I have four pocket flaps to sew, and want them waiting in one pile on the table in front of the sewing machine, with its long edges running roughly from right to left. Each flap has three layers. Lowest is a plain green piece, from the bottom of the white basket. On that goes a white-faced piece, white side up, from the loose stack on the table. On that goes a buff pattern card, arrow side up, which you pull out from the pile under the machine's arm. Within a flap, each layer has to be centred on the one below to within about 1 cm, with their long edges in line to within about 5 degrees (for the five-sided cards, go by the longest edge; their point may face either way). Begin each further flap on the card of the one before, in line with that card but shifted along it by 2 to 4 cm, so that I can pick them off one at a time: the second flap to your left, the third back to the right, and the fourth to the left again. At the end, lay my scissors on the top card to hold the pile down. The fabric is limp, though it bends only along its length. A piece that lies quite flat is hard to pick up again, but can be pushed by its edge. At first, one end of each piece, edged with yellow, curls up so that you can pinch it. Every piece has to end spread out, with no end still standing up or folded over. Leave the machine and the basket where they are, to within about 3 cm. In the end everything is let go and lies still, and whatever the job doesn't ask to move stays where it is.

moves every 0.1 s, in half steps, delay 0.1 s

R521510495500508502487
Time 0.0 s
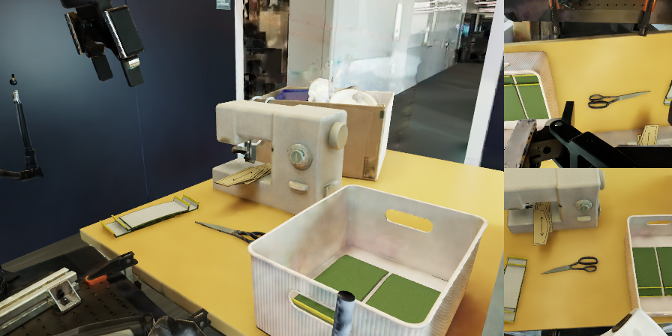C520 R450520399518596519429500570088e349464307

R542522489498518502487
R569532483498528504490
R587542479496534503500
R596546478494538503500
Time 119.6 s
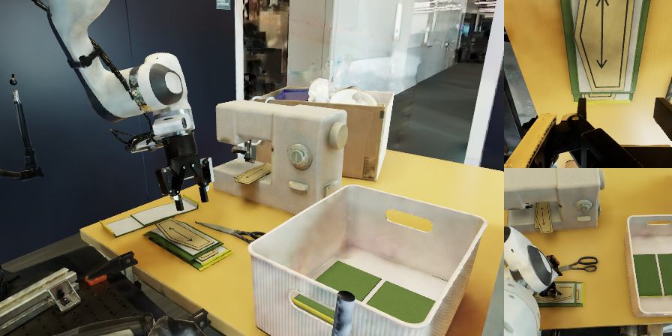C520 R468595453519595476571503571067e410456390

R549454434511494509500
R549454434511492509500
R550454436511492509500
R550452436509492507500
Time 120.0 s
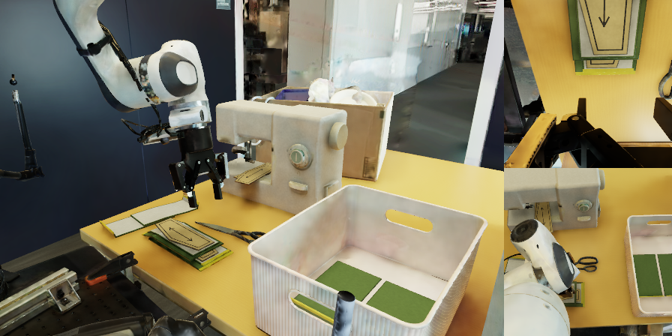C520 R477589444516596478571505571067e412452383

R550452436509492507500
R548454436509494507500
R549456434509494507500
R551456432507494509500
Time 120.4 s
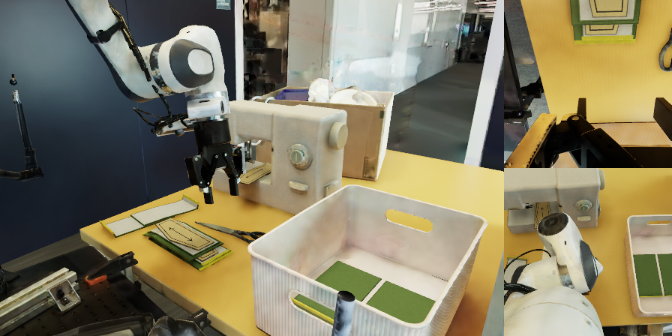C520 R487583435513597481570504571067e414449376

R549456432505492509500
R551460430505492509500
R553462432505494507500
R555464432505494507500
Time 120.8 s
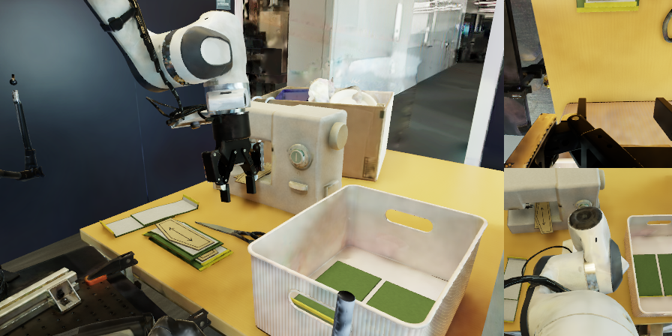C520 R496578425510598483570506572067e415448371

R559468433505494507500
R563472433505494509500
R563474435505494509500
R567480436505494507500
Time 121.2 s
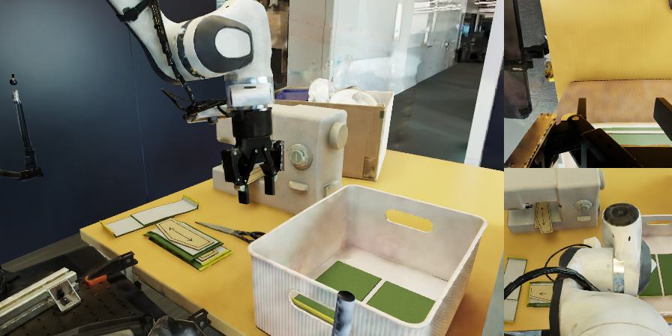C520 R505574415506599485569507572067e417447368

R569484436505494507500
R569490436503494506500
R573496437503492506500
R577502437501492506500
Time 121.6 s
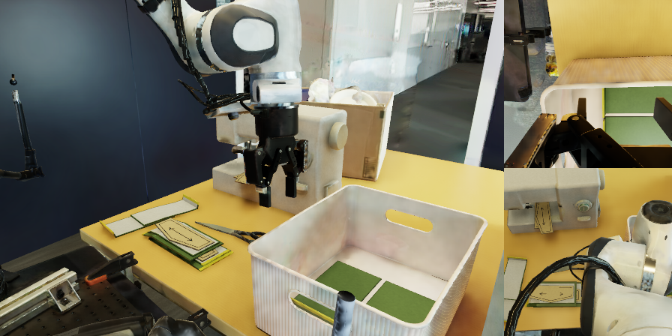C520 R514572404503599488569507572067e420448366

R578506437501494506500
R581508436501494506500
R581508436501494506500
R581508436501494506500
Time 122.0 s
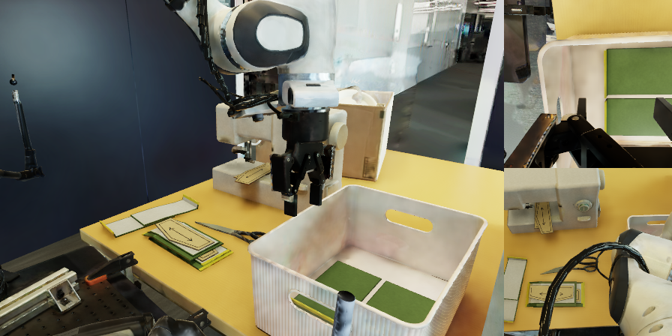C520 R525571395500599489568508573067e425450366

R581508436501494506500
R583508434501494506500
R583510434501494506500
R581522436501494506500
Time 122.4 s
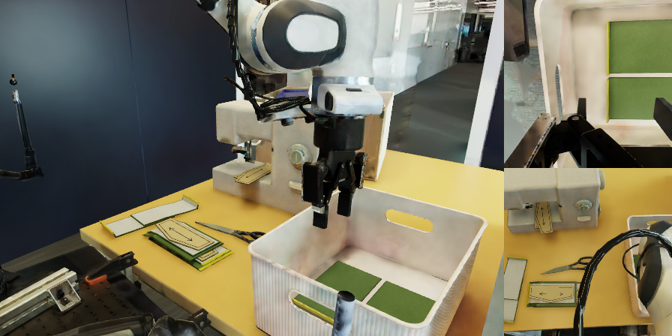C520 R535571385498600491568508573067e431453366

R580536438501494506500
R576544439501494506500
R565566450501494506500
R553582460501494506500
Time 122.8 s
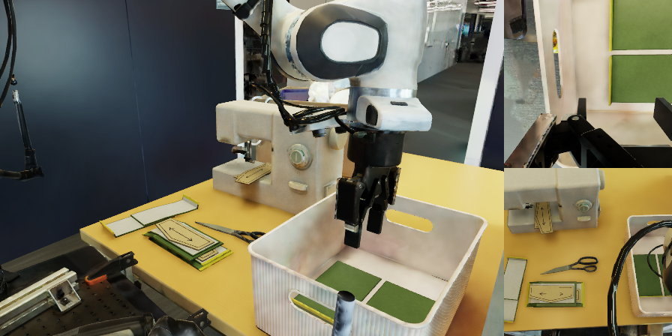C520 R544576375495600492567509573067e439459367

R544592469501494504500
R533598482500494502500
R528596489500494498500
R523586495501494496500
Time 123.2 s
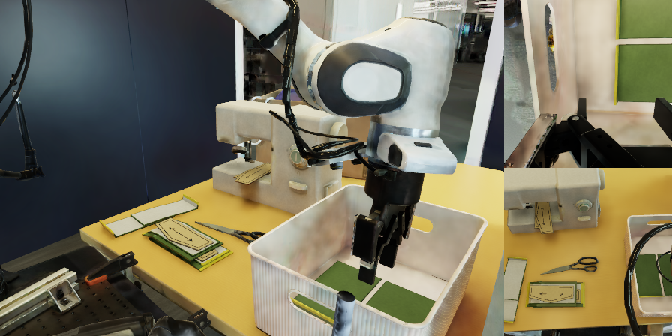C520 R547589372491599491567512574067e447466369

R521574497502494496500
R521550497502494496500
R521540495502496496500
R519534494502496496500
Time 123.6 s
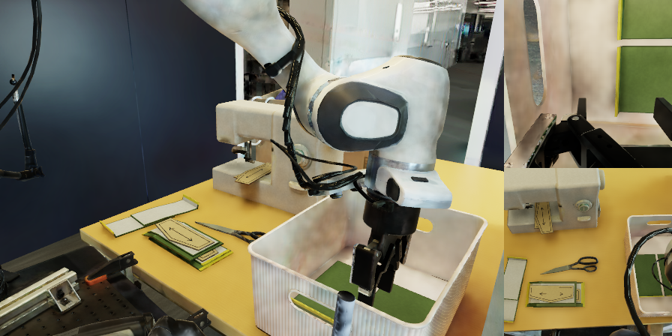C520 R547598372491599491566513574067e450470370

R519534496502496496500
R517532496502496496500
R517532496502496496500
R517532494503496494500
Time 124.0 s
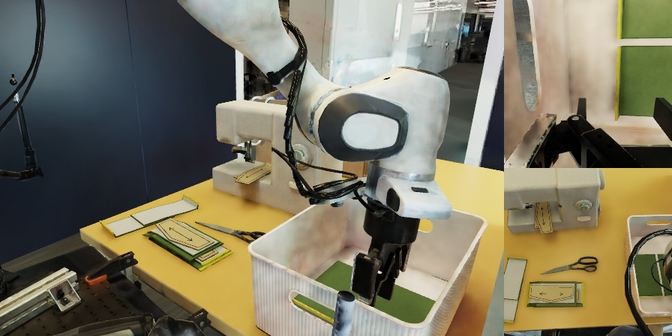C520 R547601372491599491566513574067e452472371

R517530494503494494500
R515530494502494496500
R513522496502496496500
R515518496502496496500
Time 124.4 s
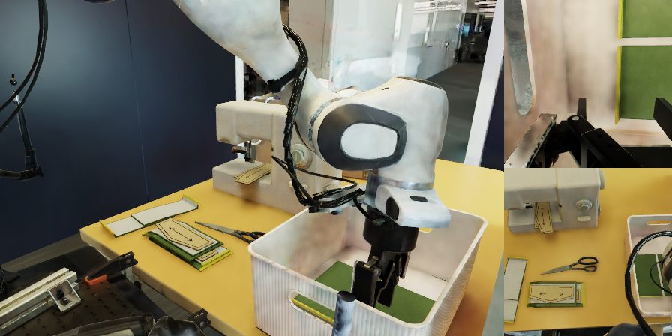C520 R547604372491599491566513574067e453474371

R515512496502496496500
R515510496502496496500
R515510496502496496500
R515510496502496496500
